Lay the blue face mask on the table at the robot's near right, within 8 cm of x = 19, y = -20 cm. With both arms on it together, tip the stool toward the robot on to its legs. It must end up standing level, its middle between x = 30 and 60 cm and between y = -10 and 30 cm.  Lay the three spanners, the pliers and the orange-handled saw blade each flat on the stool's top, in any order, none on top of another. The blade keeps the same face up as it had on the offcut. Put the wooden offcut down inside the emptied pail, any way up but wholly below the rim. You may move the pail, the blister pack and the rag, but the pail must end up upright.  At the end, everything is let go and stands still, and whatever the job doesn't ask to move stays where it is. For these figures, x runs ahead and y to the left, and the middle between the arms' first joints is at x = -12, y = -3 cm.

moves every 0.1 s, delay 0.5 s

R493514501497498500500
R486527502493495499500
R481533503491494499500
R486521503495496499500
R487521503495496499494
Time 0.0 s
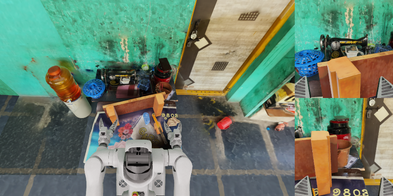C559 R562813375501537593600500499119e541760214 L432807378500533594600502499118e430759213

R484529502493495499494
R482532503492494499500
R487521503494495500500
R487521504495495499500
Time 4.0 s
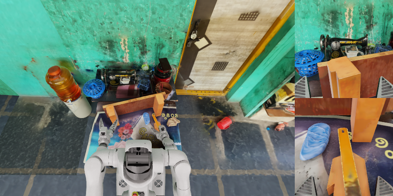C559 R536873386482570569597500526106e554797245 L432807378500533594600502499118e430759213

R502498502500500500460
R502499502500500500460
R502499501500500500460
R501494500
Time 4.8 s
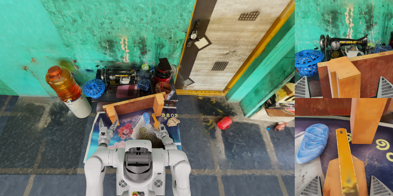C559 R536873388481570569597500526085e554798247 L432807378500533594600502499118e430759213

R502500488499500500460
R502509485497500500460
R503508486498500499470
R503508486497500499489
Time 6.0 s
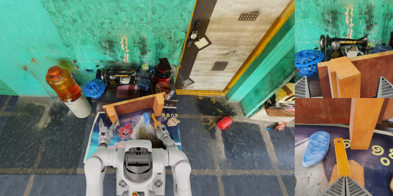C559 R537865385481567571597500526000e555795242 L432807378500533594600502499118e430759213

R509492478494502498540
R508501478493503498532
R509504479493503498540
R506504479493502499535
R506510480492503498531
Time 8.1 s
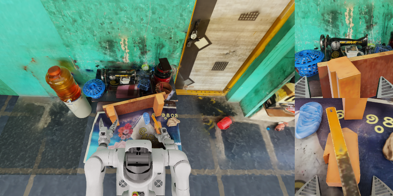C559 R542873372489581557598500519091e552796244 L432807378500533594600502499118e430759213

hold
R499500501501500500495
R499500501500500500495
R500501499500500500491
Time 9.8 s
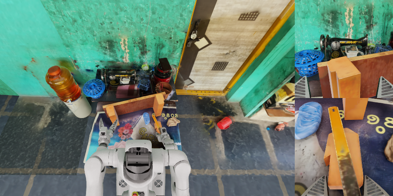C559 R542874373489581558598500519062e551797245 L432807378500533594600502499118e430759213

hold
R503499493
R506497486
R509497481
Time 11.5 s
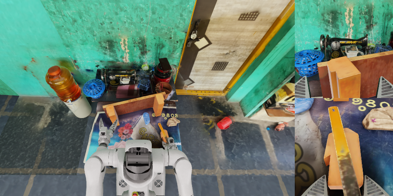C559 R558872348489581558598499519062e556775222 L432807378500533594600502499118e430759213

R506500490
R504501492
R505500492
R505501491
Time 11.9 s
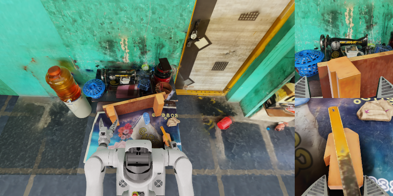C559 R562872342489581558598499519062e556768217 L432807378500533594600502499118e430759213

R504500494
R503500495
R503500496
R503500496
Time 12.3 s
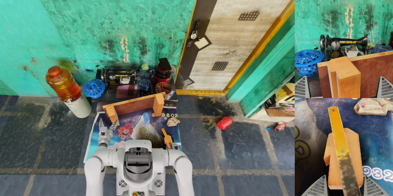C559 R564873337489581558598500519062e556764215 L432807378500533594600502499118e430759213

R503500496
R503500496
R503500497
R502499498
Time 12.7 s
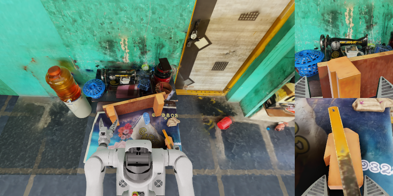C559 R566873334489581557598500519062e556762214 L432807378500533594600502499118e430759213

hold
hold
hold
hold
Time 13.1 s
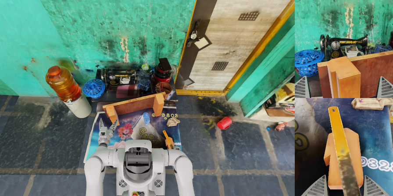C559 R567874333489581557598500519062e556761213 L432807378500533594600502499118e430759213

hold
hold
hold
R500500501500500500526
R500500501500500500526
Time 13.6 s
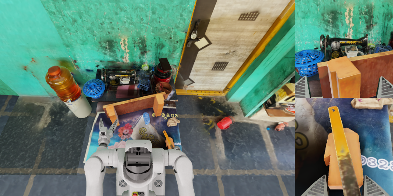C559 R567873332489581557598500519062e556760213 L432807378500533594600502499118e430759213

R500500501500500500515
hold
hold
hold
hold
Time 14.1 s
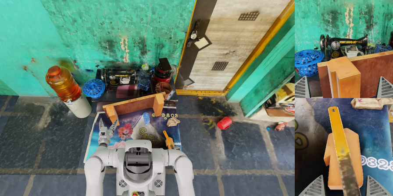C559 R567873332489581557598500519085e556760213 L432807378500533594600502499118e430759213

R499478499504500501500
R499456499509500502500
R490462506507500502500
R482477515504500501500
R480484519503500501500
R480492522
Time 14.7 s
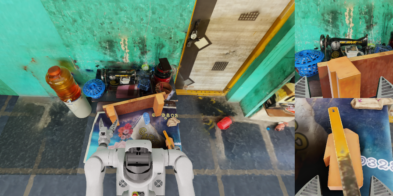C559 R567870333489580559598500519087e555758213 L432807378500533594600502499118e430759213

R478498526501501500500
R477498529
R477497530502500499500
R477497531
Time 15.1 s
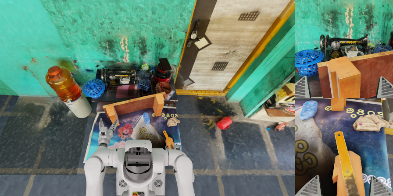C559 R562858338487574566598501519086e553754211 L432807378500533594600502499118e430759213

R478497530
R478497531
R477497531502500500500
R478496531
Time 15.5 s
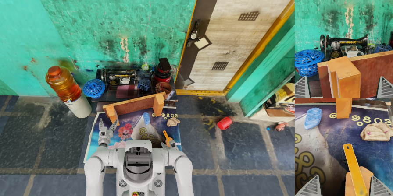C559 R554858346487574566598501518086e552761214 L432807378500533594600502499118e430759213

R478498530
R478499530
R479498530502501500500
R479498530
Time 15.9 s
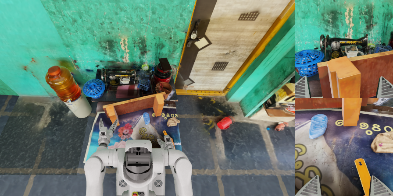C559 R543858359487573567598501518087e551774222 L432807378500533594600502499118e430759213

R477499530
R478498530
R478498530
R478498530502500500500
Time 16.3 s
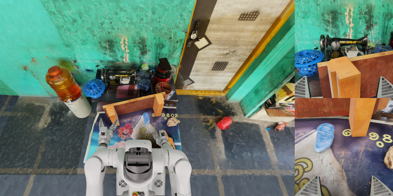C559 R534857370487572568598500518087e548786231 L432807378500533594600502499118e430759213

R479498528
R487498518
R489498514500501500505
R489500513500501499505
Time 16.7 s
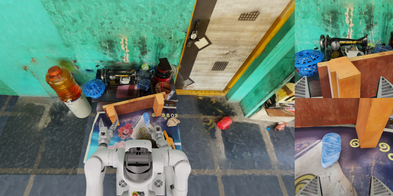C559 R524857381487572568598501518087e543794242 L432807378500533594600502499118e430759213

R489499513
R491499511
R492499509
R494500507
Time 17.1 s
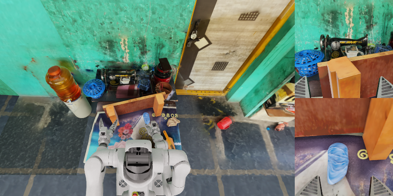C559 R518857389487571569598501517088e539798251 L432807378500533594600502499118e430759213

R495500506
R495500505e492498501
R495500504e492498501
R493500503
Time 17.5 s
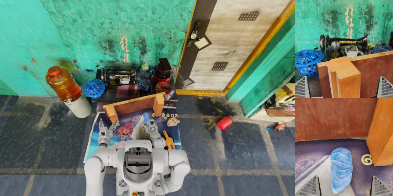C559 R515857393488571569599500517090e536800255 L432807378500533594600502499118e430759213

R494500504
R496500502
R498500501
hold
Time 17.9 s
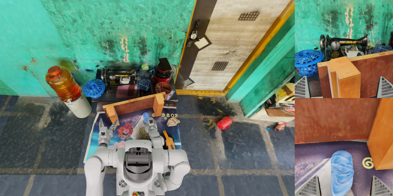C559 R513857396488571569599500517090e534800258 L432807378500533594600502499118e430759213

hold
hold
hold
hold
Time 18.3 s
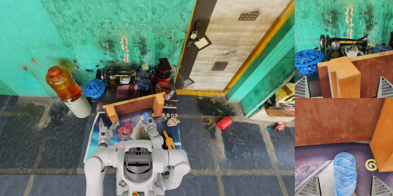C559 R512856397488571569599500517090e532800259 L432807378500533594600502499118e430759213

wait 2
R499514505498500500500
R499527510495500499500
R499527512494500499500
R498517510496500500500
R499513510
R499513509499500500500
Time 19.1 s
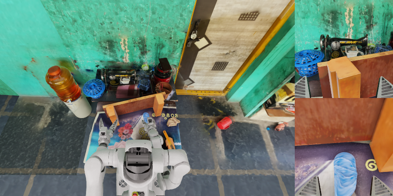C559 R511859397488572568599500517090e532800261 L432807378500533594600502499118e430759213

R498511509499500500500
R499508509
R500504506
R500503505
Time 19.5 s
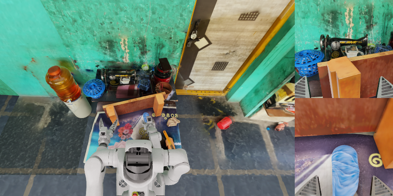C559 R511868400490576564599499517090e530802267 L432807378500533594600502499118e430759213

R499503505
R499504506
R500503506
R501503506
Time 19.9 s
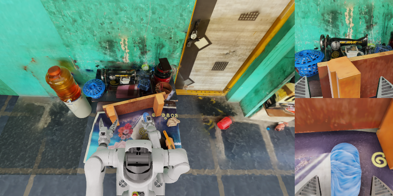C559 R511872403490577563598499517090e529803270 L432807378500533594600502499118e430759213

R500503505
R499502504
R500501503e504502504
R501500502e505502503
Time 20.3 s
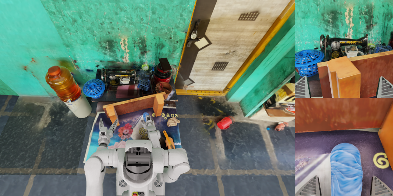C559 R510874404490577563598499517090e529803271 L432807378500533594600502499118e430759213

R504499502500501500495
R502499502500501501495
R501499502500500501493
R500499501500500500493
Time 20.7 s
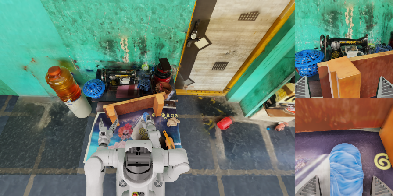C559 R510875405490577563598499517090e529803272 L432807378500533594600502499118e430759213

R501500500500500500493
R500500500500500500493
R500500500500500500493
R500500500500500500493
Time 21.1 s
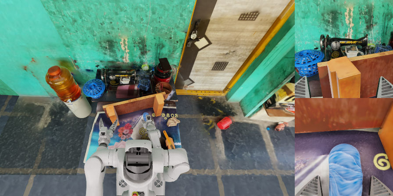C559 R510875405489577563599500517084e530803273 L432807378500533594600502499118e430759213

R500500500500500500493
R500500500500500500493
R500500500500500500493
R500500500500500500493
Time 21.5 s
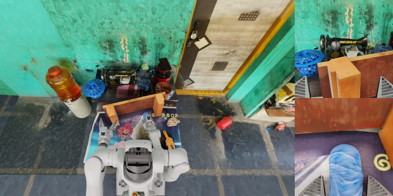C559 R510875406489577563599500517072e530803273 L432807378500533594600502499118e430759213

R500500500500500500493
R500500500500500500493
R500500500500500500493
R500500500500500500493
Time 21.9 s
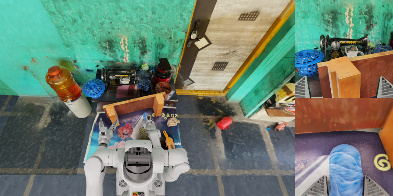C559 R510875406489577563599500517060e530803273 L432807378500533594600502499118e430759213

R500500500500500500495
R500500500500500500495
R500500500500500500507
hold
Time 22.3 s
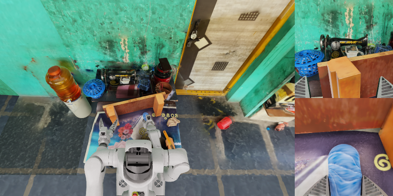C559 R510875406489577563599500517055e530803273 L432807378500533594600502499118e430759213

hold
hold
R503492494
R505485487
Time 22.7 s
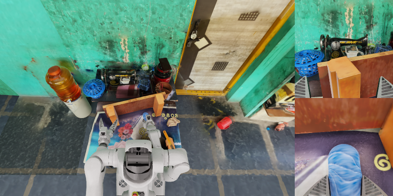C559 R510875406489577563599500517055e530803273 L432807378500533594600502499118e430759213

R509489475
R512495467499498500500
R512499469
R514501470499498500500
R516502467499498500500
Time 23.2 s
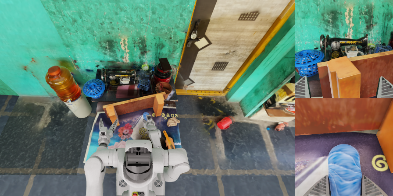C559 R512871404490577563599500516055e531803270 L432807378500533594600502499118e430759213

R515502467500498500500
R514502466500498500500
R516503464499497500500
R515502467
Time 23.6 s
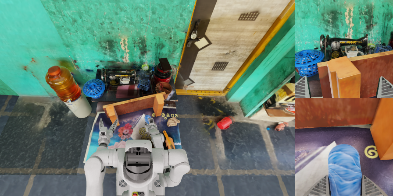C559 R516869395488577563598500518055e535802262 L432807378500533594600502499118e430759213

R514501467500498500500
R514501466500498500500
R513503466499497500500
R507502479
